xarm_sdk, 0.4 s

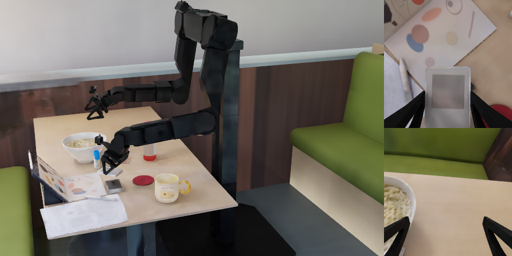R 613 -270 177, 85 -9 -52, -1 -99 16, 99. L 586 217 90, 35 -27 -90, -64 -77 -2, 59. Base. Camera 792 1915 879, -29 -89 -34, -95 31 0
right.set_servo_cartesian([613.0, -270.2, 177.4, 162.9, -57.0, 13.9])
right.set_gripper_position(844)
left.set_servo_cartesian([586.0, 216.7, 89.8, -178.8, -26.0, -40.0])
left.set_gripper_position(499)
base.move(0.0, 0.0, 0.0)

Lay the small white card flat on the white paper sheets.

left.set_servo_cartesian([596.9, 262.9, 84.7, -179.4, -25.6, -28.9])
left.set_gripper_position(156)
